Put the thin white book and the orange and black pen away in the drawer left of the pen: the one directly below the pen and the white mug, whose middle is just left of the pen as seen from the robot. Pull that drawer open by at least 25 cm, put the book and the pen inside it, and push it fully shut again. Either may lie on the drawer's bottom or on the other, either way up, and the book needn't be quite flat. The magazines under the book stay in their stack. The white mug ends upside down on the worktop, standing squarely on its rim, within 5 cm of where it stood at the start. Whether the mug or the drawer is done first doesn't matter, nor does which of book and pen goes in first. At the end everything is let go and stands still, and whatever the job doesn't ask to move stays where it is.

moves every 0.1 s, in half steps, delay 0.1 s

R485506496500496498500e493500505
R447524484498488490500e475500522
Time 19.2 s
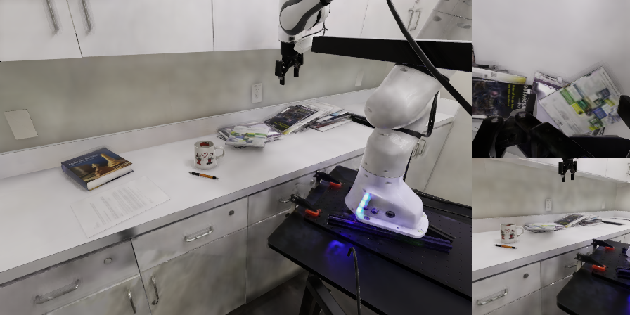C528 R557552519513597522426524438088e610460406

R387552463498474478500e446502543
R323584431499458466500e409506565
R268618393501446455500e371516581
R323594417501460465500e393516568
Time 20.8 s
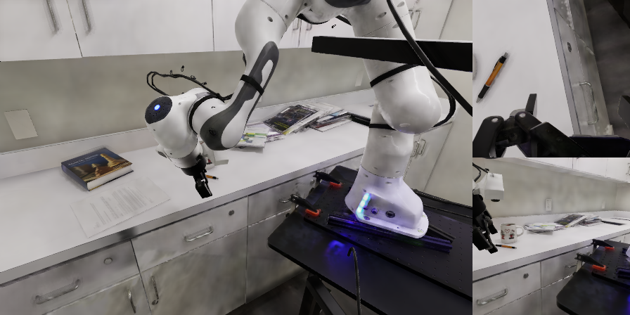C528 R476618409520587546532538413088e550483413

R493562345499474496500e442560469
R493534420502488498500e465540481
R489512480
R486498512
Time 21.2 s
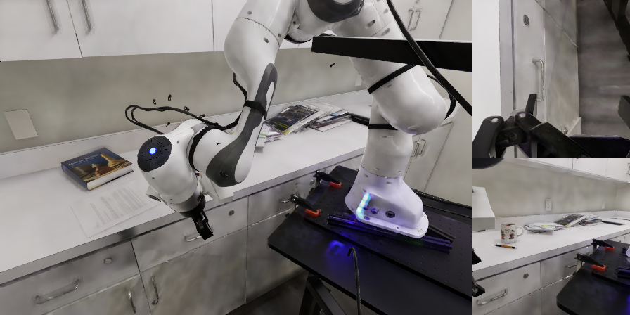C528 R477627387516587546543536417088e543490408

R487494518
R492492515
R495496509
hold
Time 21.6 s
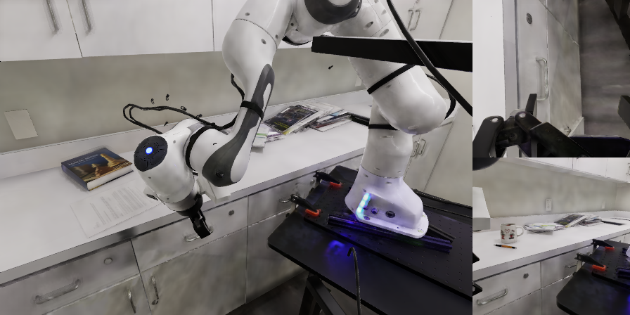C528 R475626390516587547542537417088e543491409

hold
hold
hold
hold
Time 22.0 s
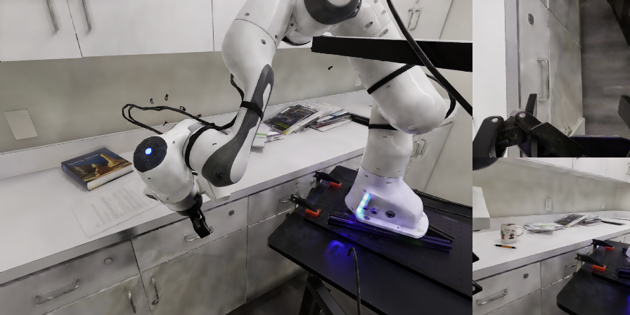C528 R475626390516586547542537417088e542491409

hold
hold
R492524513506500501484
R484550527510500500484
R477574536516502499486
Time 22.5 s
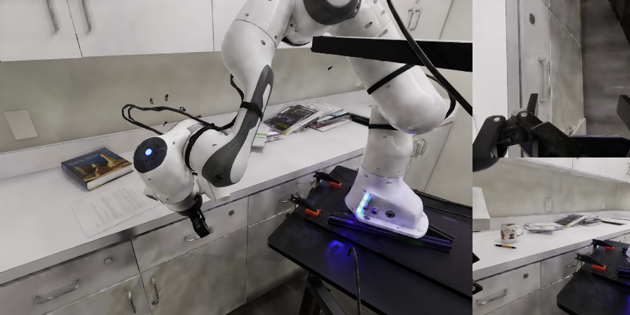C528 R475627391516586549542539418075e541493409

R480564527512502498500
R476570526514502500485
R472570529516500499485
R467576536518500501487
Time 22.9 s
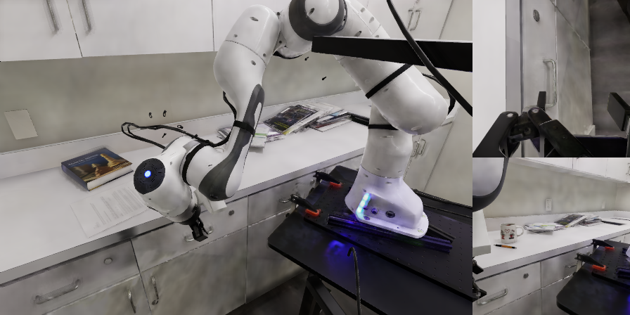C528 R473637396517583553542543420064e537500408

R474558524514500500500
R472562527514500500484
R471564531516500501484
R466572538520500501486
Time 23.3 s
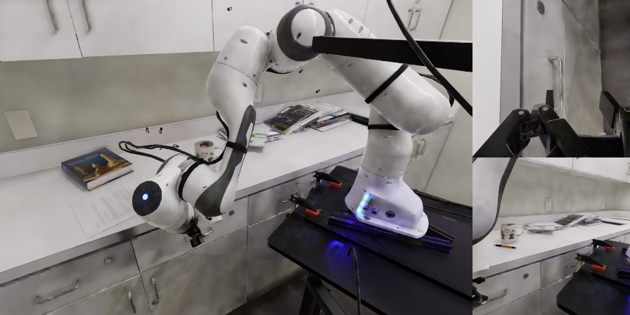C528 R470646401518579559542548423049e532509406

R474556526516500501500
R474562528514500500486
R475566532516500501486
R475562534514500502488
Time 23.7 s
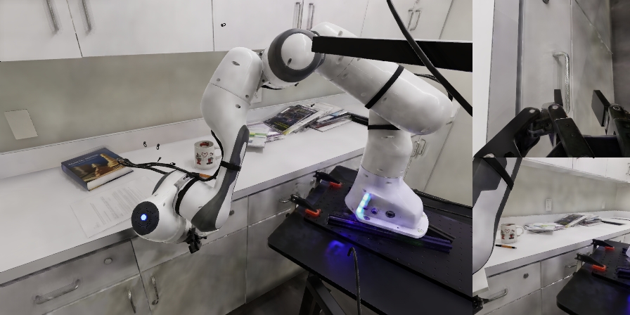C528 R467657406518574565541554427028e528520404

R482564537512500500500
R487558534510500500500
R491550532508498501500
R491534522506498501500
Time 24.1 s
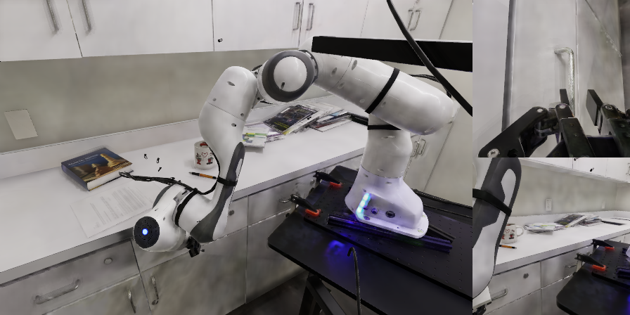C528 R466667412519571567541557428026e526529403

R493526517504498501500
R494520513
R494516513
R496516513
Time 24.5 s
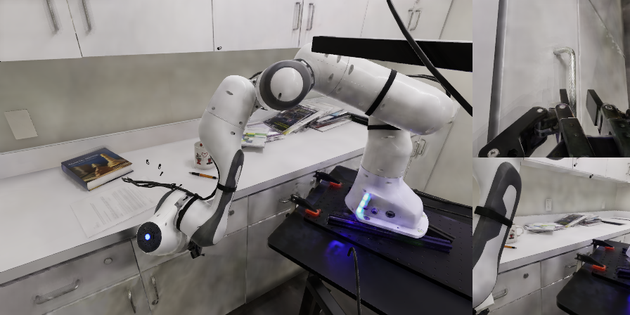C528 R466670415520570568541557429026e526533403

R496516511
R496518511
R496520511
R493518509
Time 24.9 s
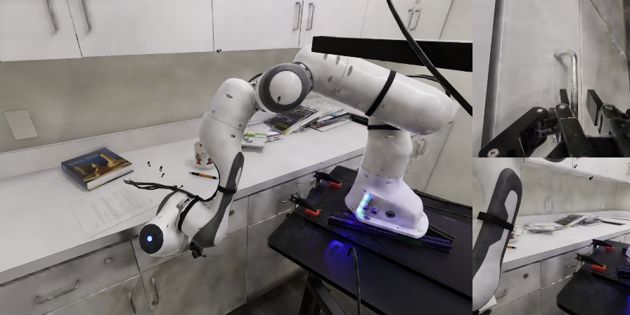C528 R467672417520569569541558430026e525535403

R493514505
R490510502499496504500
R490506500499496504500
R490504500
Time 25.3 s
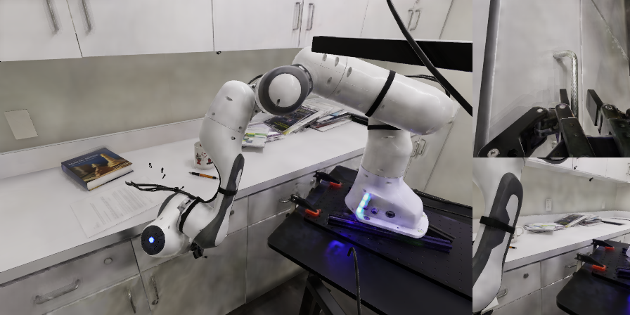C528 R467673418520569569541558430026e525535404

R491504497
R494502499
hold
hold
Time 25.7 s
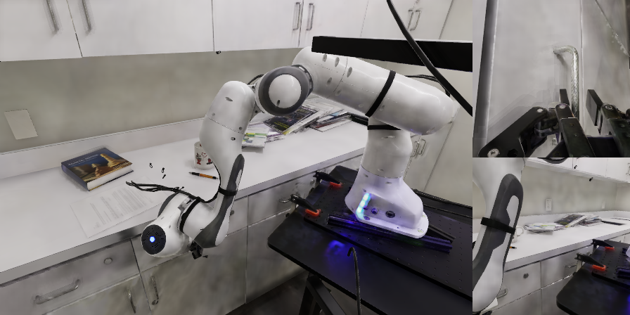C528 R466674418518570569541558430026e525536403

hold
hold
R502496502
R502496502
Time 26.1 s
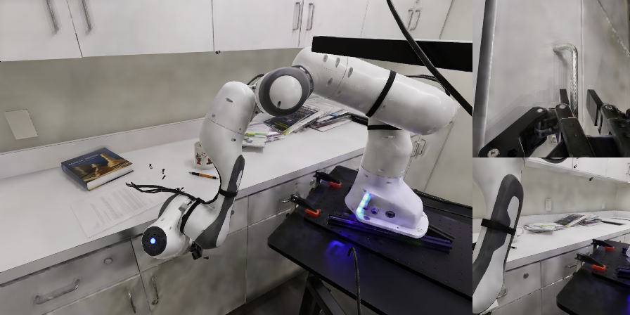C528 R466674418518570570541559431026e525535402

R502496502
R502496500
R502496500
R502496500
R504498499
R504498499
R504498499
R504498499
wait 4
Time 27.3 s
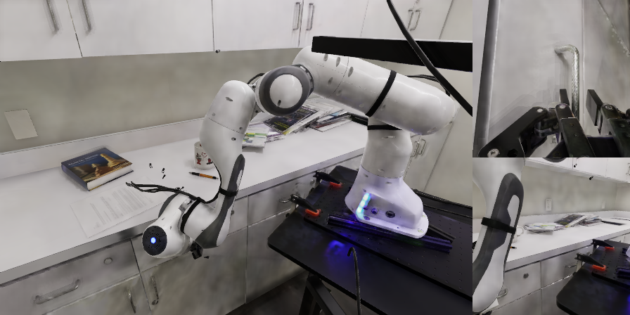C528 R466674417518570570541559431026e525535403

hold
R500502500500502500474
R500502500500500500474
R500502498500500500476
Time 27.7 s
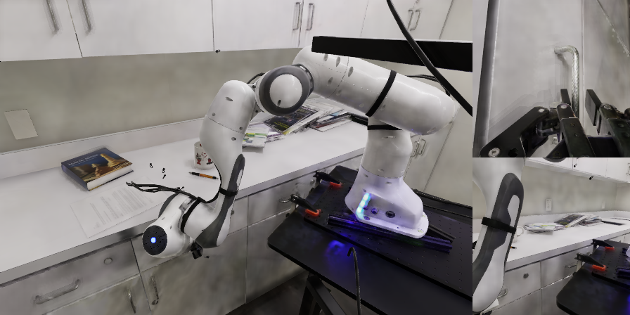C528 R466674418518570569541559430019e525535403

R500502498500500500486
R503504495500500500491
R503504495500500500491
R503504495500500500491
R503504495
R503504495
R501504496
R501504496
R517504469
R532504444
R546504420
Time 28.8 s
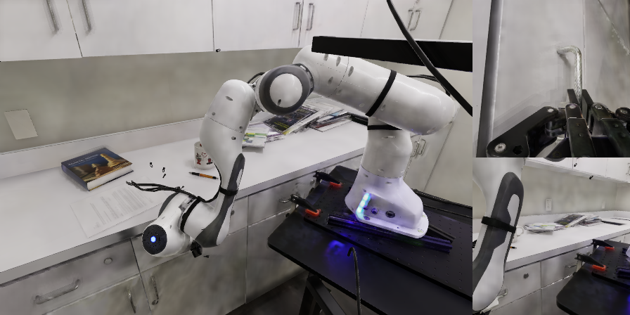C528 R467673417518570570541559430009e526534402

R557504402
R556504404
R556504406
R553504411
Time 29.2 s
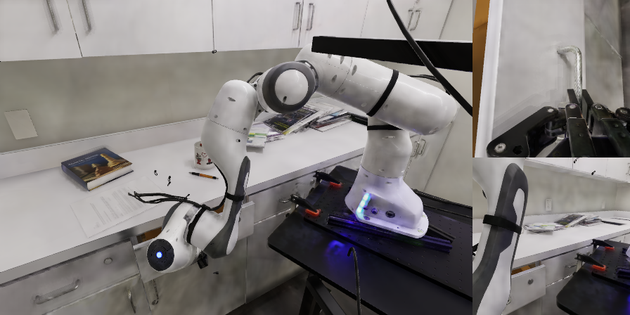C528 R474673404517569570541560431009e526532397

R546504422
R544504422
R546504422
R543504426
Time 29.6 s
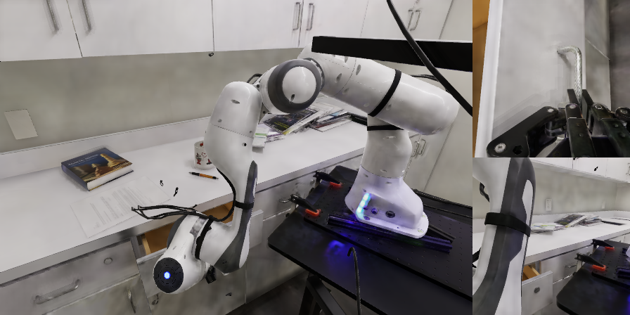C528 R481673392517569570541560431009e527531392

R546504422
R548504417
R545504424
R548504419
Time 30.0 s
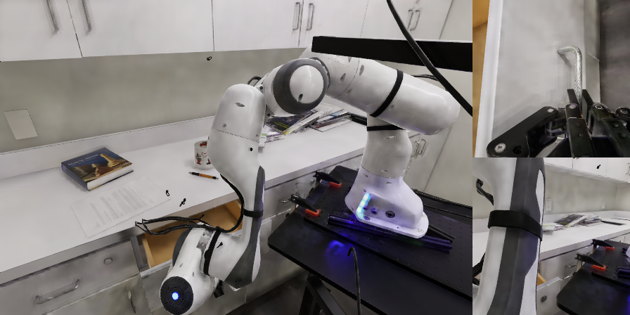C528 R488673381517569570541560431009e528531387

R546504422
R543504428
R532504448
R526504457
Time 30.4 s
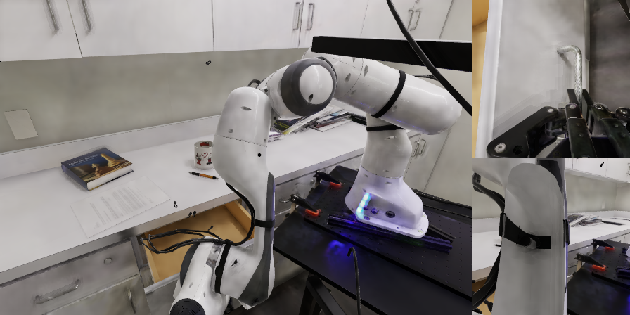C528 R494673369516570569541559431009e529531382

R521504466
R518504471
R516504473
R516504475
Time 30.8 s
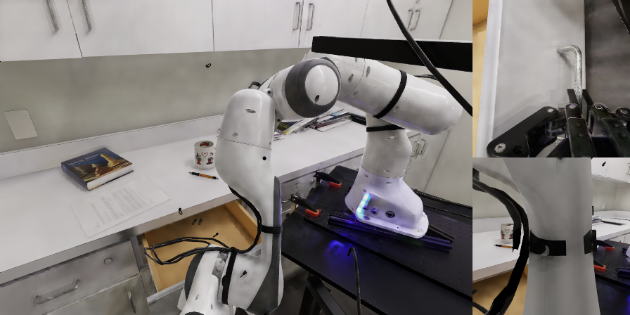C528 R497673365516571569541559430009e530531380

R515504477
R515504479
R513504480503504495491
R513504480503504495491
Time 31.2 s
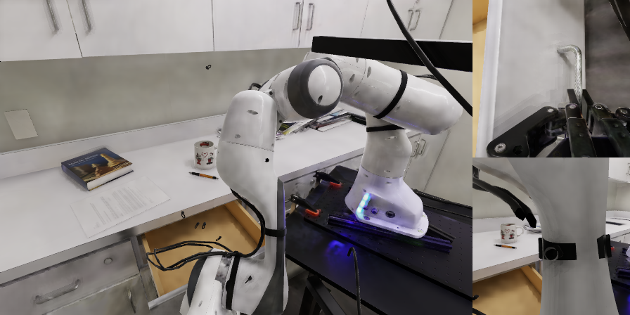C528 R499673362515571569541559430009e530531378

R512504484503504495491
R508504489503504495491
R507504493503504495491
R503504495503504495491
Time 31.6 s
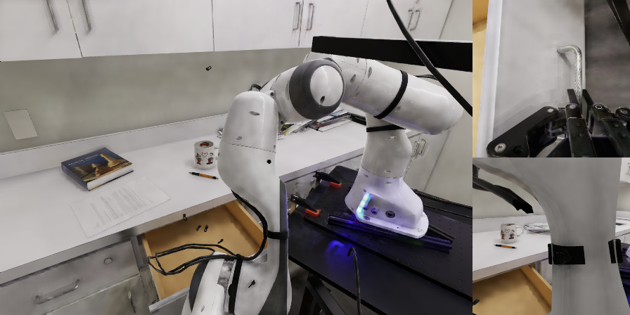C528 R500673360515571569541559430009e530531377

R504504497503504495491
R504504497503504495491
R502506498
R502506498
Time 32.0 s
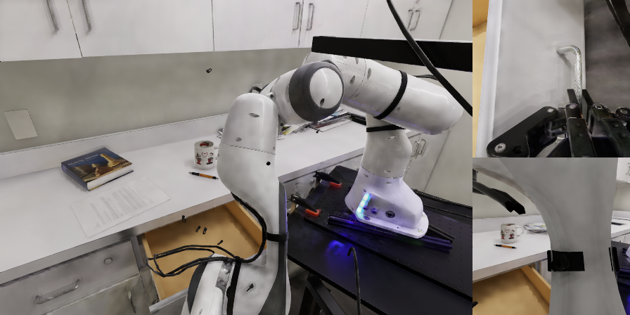C528 R500673360517570570540560431009e530533377

R502506500
R502506500
R500506500
R500506500
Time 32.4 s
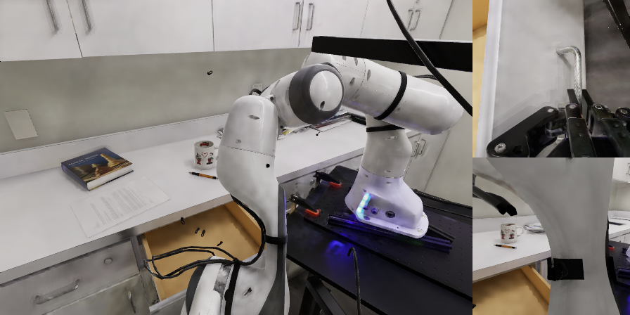C528 R500673360518569570540560431009e530534377

R500506500498498498515
R500506500498498498515
R500506500498498498515
R490502504498496500507
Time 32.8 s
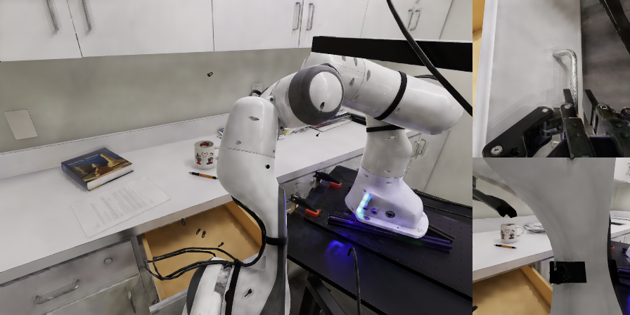C528 R502674359520569570540559430025e530534377

R483496505
R483496505
R485496505
R486498504
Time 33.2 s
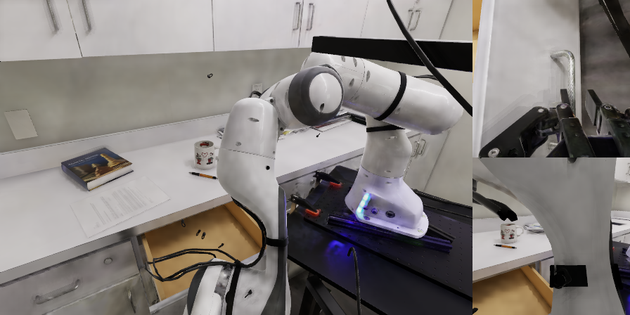C528 R501674359520569570541559430024e530535376

R489498506
R491496506
R495496505
R495476493496500501500
